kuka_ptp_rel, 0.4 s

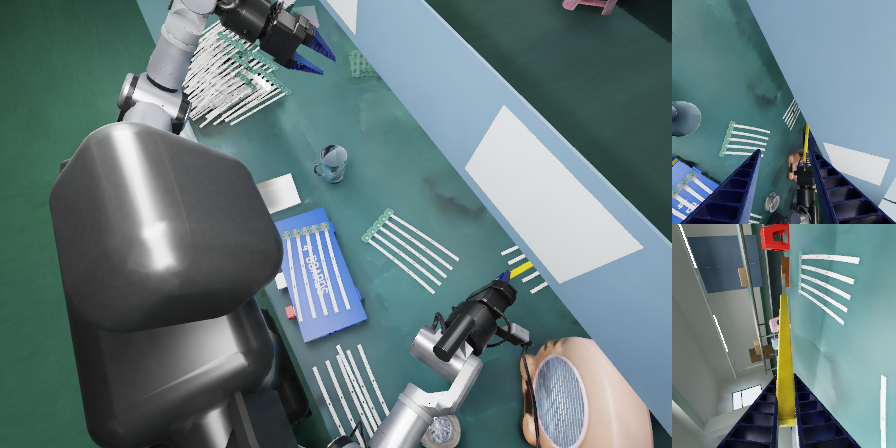R joints -26 -32 20 -90 -13 21 29, 602 -181 200, 93 21 -30, -31 2 -95, 15. L joints -11 64 45 -104 92 88 27, 422 396 435, 73 -37 -57, 45 -37 81, 50. Camera 142 -192 969, 19 37 -91, 89 -46 0

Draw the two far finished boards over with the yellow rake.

R: PTP_REL {A1 -0.76, A2 -1.85, A3 1.85, A4 2.66, A5 -2.18, A6 -3.24, A7 -0.53}
R: GRIP(0.4)
L: PTP_REL {A1 -0.01, A2 1.01, A3 1.19, A4 2.82, A5 1.05, A6 1.20, A7 2.17}
L: GRIP(50.0)
